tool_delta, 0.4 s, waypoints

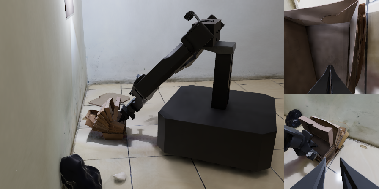R -68 687 1893, -76 33 -56, -60 -3 80, 29. L -143 809 1724, -67 74 8, 74 67 -8, 1. Camera 903, 0 34 94, 100 0 0

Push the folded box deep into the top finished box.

R500500500500500500501 L496500504499503498501
